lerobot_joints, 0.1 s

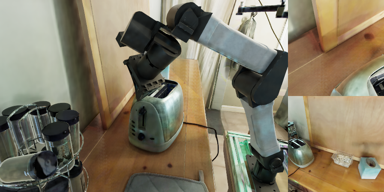R joints 24 114 140 -84 38 44, 411 98 201, 62 -39 -68, -52 -85 2, 0. Camera 258 524 422, 28 -86 -43, -95 -30 -1
{"j1.pos": 24.2, "j2.pos": 114.4, "j3.pos": 139.6, "j4.pos": -84.4, "j5.pos": 37.6, "j6.pos": 44.3, "grip.pos": 0}

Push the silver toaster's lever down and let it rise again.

{"j1.pos": 24.2, "j2.pos": 114.5, "j3.pos": 139.5, "j4.pos": -84.4, "j5.pos": 37.6, "j6.pos": 44.3, "grip.pos": 0}
